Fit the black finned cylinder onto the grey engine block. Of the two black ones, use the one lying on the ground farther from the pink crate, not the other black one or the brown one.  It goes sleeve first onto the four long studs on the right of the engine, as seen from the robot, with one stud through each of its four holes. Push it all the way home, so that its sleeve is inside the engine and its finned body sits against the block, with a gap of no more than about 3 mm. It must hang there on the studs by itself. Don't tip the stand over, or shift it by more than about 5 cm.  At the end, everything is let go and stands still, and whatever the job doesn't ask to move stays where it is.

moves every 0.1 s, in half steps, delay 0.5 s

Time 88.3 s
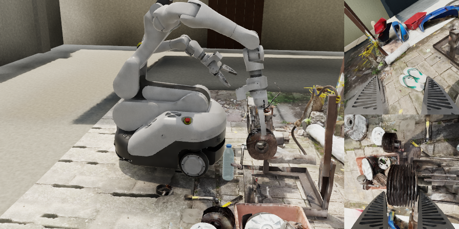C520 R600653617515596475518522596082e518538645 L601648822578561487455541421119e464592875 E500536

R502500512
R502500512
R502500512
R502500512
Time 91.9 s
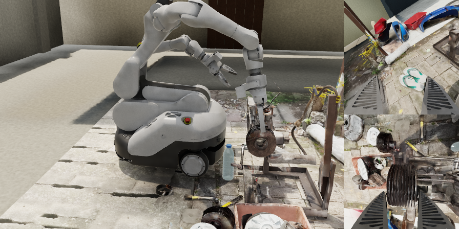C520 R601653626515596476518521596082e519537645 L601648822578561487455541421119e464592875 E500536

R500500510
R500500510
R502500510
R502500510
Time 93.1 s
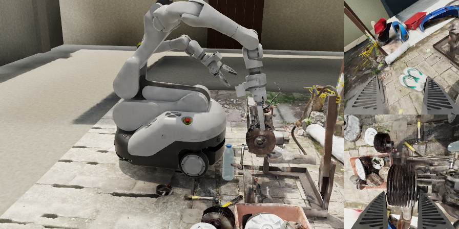C520 R602653631515596476518521596082e520537645 L601648822578561487455541421119e464592875 E500536

R500502510
R500502510
R500502512
R500502512
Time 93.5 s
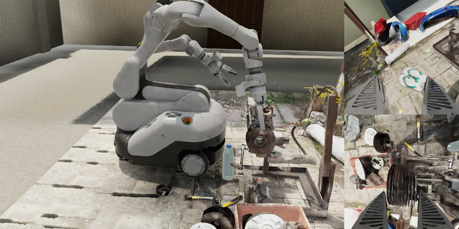C520 R603653632515596476518522596082e520537646 L601648822578561487455541421119e464592875 E500536

R500502512
R500502510e495508497
R500502512e495508497
R500500500 B500500500
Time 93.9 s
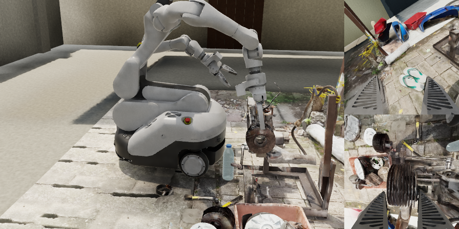C520 R603653634515596475518522596082e520536646 L601648822578561487455541421119e464592875 E500536

R500500500
R498498490
R496500478
R494500471
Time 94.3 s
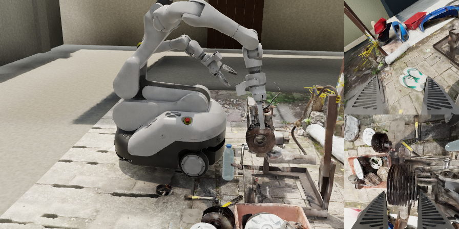C520 R603653635516596475518522596081e521537646 L601648822578561487455541421119e464592875 E500536

R492498473
R490498482
R492500481
R491500477
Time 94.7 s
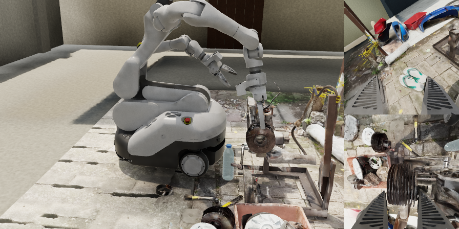C520 R604653635516596477518520596081e521536646 L601648821578561487455541421119e464592875 E500536

R490500469
R488500464
R490500469
R489500468
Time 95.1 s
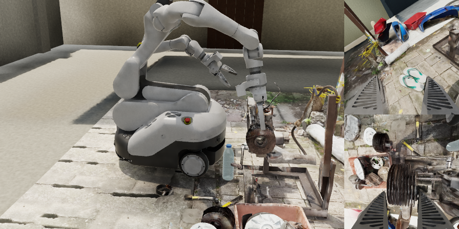C520 R603653632516596476518521596081e520537646 L601648821578561487455541421119e464592875 E500536

R489500466
R491500475
R493500485
R492500493
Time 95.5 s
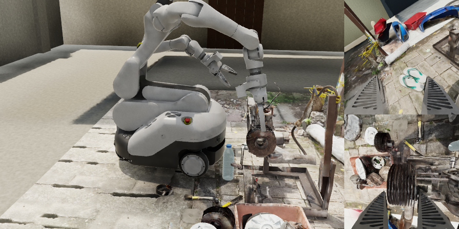C520 R603653628516596477518520596081e519537645 L601648821578561487455541421119e464592875 E500536

R492502493
R493500495
R493500495
R494500499
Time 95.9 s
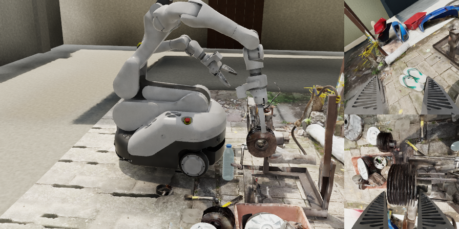C520 R602653624516596476518521596081e519537645 L601648821578561487455541421119e464592875 E500536

R495498503
R496498503
hold
hold
hold
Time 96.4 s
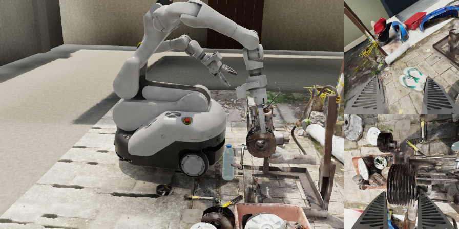C520 R601653624516596476518521596081e519537645 L601648821578561487455541421119e464592875 E500536

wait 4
R501500504
R501500506
R502500508
R502500510
R502500508
R502500508
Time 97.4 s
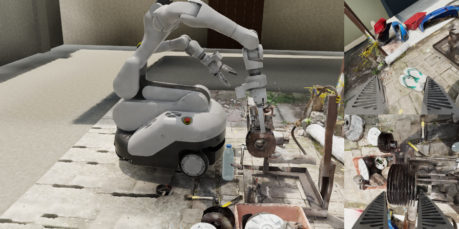C520 R601653624515596476518521596081e518537645 L601648821578561487455541421119e464592875 E500536

R503500505
R503500505
R503500505
R503500504
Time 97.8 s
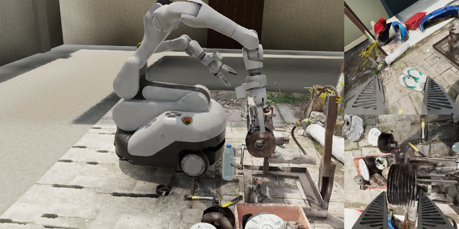C520 R601653624515596475518522596081e518537645 L601648821578561487455541421119e464592875 E500536

hold
hold
hold
hold
R500500502
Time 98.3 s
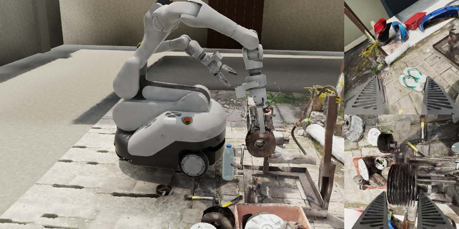C520 R601653625515596476518522596080e518537645 L601648821578561487455541421119e464592875 E500536

R501500504
R501500506
R502500508
R502500508
R501500504
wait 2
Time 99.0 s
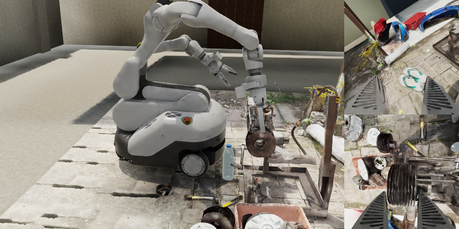C520 R601653625515596476518522596080e519537645 L601648821578561487455541421119e464592875 E500536

hold
R500498502500500498490
R500496502
R500500500
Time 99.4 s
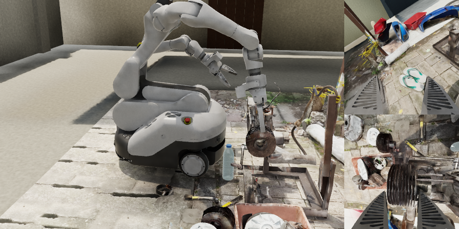C520 R601653626515596476518521596080e519537645 L601648821578561487455541421119e464592875 E500536

hold
hold
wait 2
R500498502
R501498506
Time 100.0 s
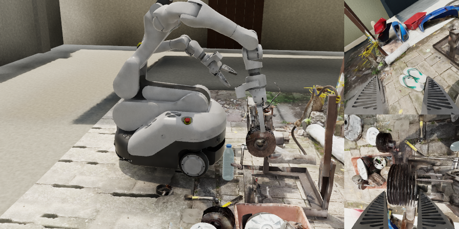C520 R602653627516596476518521596080e518537645 L601648821578561487455541421119e464592875 E500536

R501498506
R500498510
R500498512
R501498514
R501498516
R502498520
R502498520
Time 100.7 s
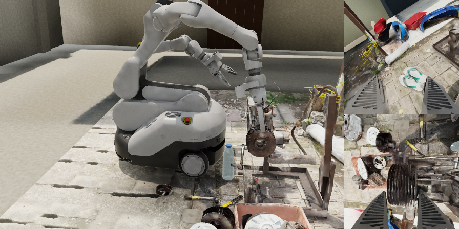C520 R602653627516596475518522596080e518537645 L601648821578561487455541421119e464592875 E500536

R503500522
R503500524
R503500524
R503500524
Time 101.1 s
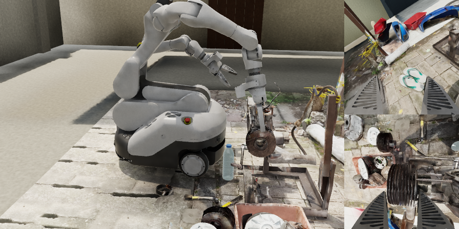C520 R602653627516595474518523596080e518537645 L601648821578561487455541421119e464592875 E500536

R503500524
R502500520
R499500516
R499500516
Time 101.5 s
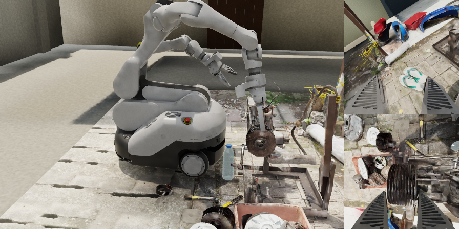C520 R602653628516595474519523595080e519537645 L601648821578561487455541421119e464592875 E500536

R502500518
R502500520
R501500522
R500500518
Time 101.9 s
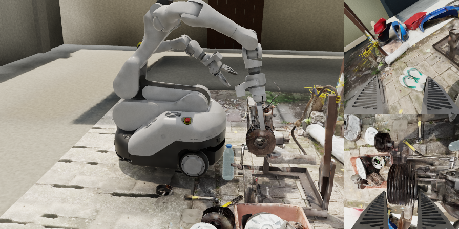C520 R602653631516595475518522596080e519537645 L601648821578561487455541421119e464592875 E500536

R500502518
R503502522
R503502522
R500502520
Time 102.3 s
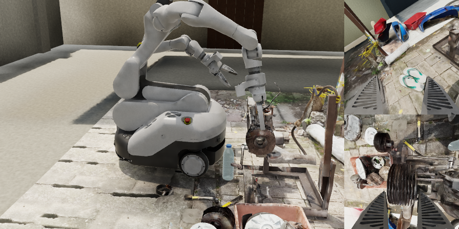C520 R603653632516595474519523596080e519537645 L601648821578561487455541421119e464592875 E500536

R500500500500500500490
hold
hold
hold
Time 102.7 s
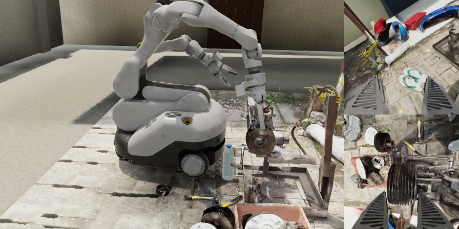C520 R603653633516595474519523595080e520536645 L601648821578561487455541421119e464592875 E500536

R498500502
R496498503502498500490
hold
hold
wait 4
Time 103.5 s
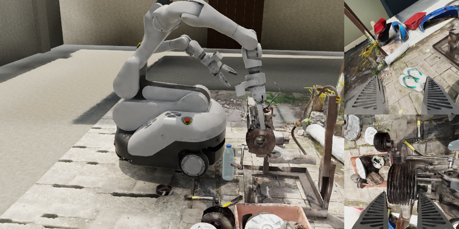C520 R603653633517595474518523596080e519536645 L601648821578561487455541421119e464592875 E500536

hold
hold
hold
R500500502
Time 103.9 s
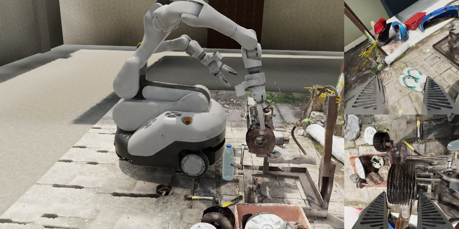C520 R603653633517595475518522596080e519536645 L601648821578561487455541421119e464592875 E500536

R501500504
R501500506
R503498504
R503500504
R503500504
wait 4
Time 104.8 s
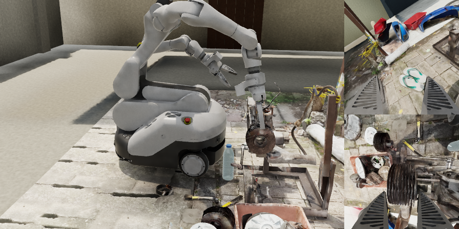C520 R603653634516595474517523596080e519536645 L601648821578561487455541421119e464592875 E500536

R503500504
R501498506
R501498506
R502498508
R502498508
R501498506
R501498504
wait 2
R503498504
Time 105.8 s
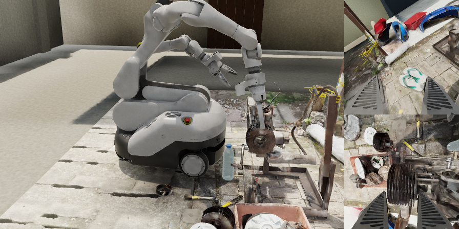C520 R603653635516595474518523596080e520536645 L601648821578561487455541421119e464592875 E500536

R503498505
R503498504
R502500502502500500490
hold
R501498496
R501498494
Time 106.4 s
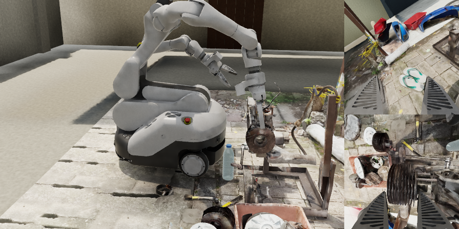C520 R603653636516595475518522596080e520536646 L601648821578561487455541421119e464592875 E500536

R501498494
R499498496
R499498496
R501498496
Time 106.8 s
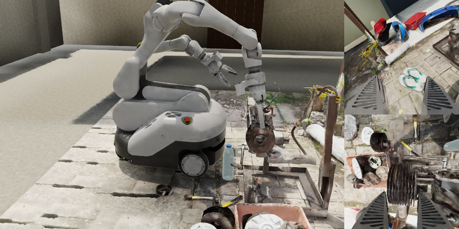C520 R604653637517596476518521596080e520536646 L601648821578561487455541421119e464592875 E500536

hold
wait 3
R501500504
R501500506
R502500508
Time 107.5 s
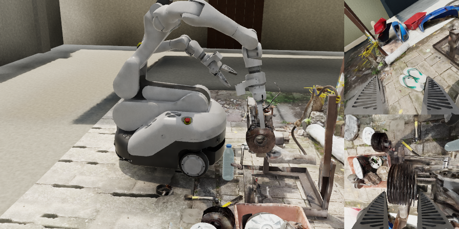C520 R604653636516596476518521596080e520536646 L601648821578561487455541421119e464592875 E500536

R502498510
R502500508
R501500506
R501500506
R501500506
R501500504
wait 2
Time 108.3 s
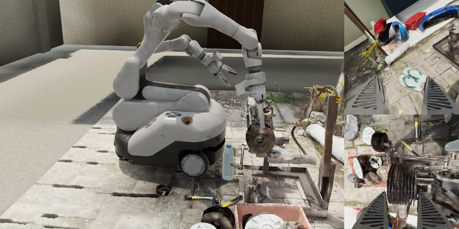C520 R604653637516596475517522596080e521536646 L601648821578561487455541421119e464592875 E500536

hold
R501498504
R501500506
R502500508
R501500506
R501500506
R501500506
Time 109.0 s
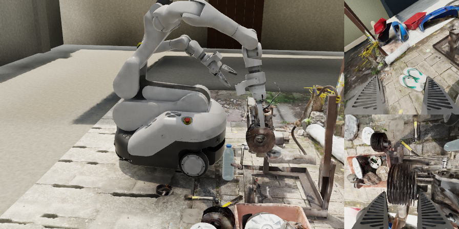C520 R604653637516596476518521596080e521536646 L601648821578561487455541421119e464592875 E500536

R501500506
R501500506
R501500506
R501500504
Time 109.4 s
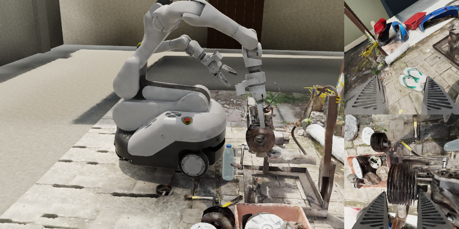C520 R604653638516595475518522596080e521536646 L601648821578561487455541421119e464592875 E500536

R501500504
R501500504
R500500508
R500498510
R500498510
R500500508
R500500508
R499500506
R499498506
R499498506
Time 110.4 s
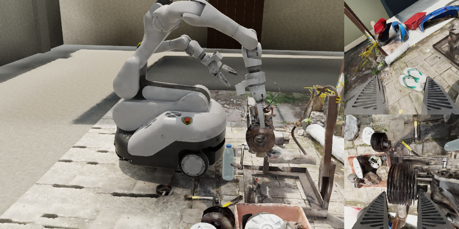C520 R604653638516595475518522596080e521536646 L601648821578561487455541421119e464592875 E500536

R499500506
R499500506
R500498508
R500498510
R500498510
R500498508
R499498504
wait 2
R500498502502500500526
R500498502502500500526
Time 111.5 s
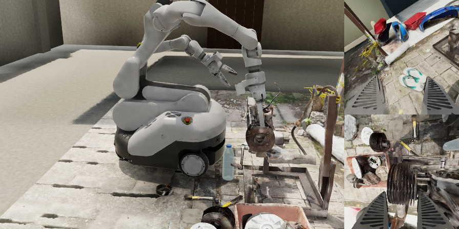C520 R604653639517595475518522596080e521536646 L601648821578561487455541421119e464592875 E500536

R496500501502500500520
R494504499500500502505
R494504499
R494504499
R494504501
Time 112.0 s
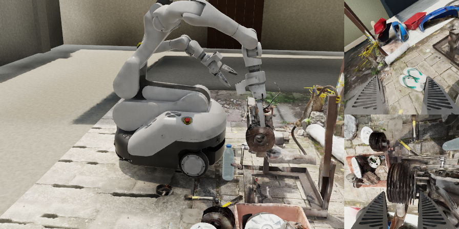C520 R605652640517595476518521596092e521536646 L601648821578561487455541421119e464592875 E500536

R494500499504500499500
R493496497
R494482489510498498500
R492470481514496497500
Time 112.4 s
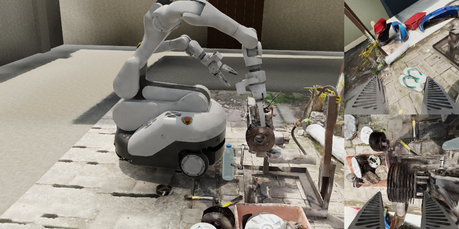C520 R605652640517595476518521596102e521536646 L601648821578561487455541421119e464592875 E500536

R490476469514498497500
R487488466512500498500
R482498465510500500500
R481500467510498500500
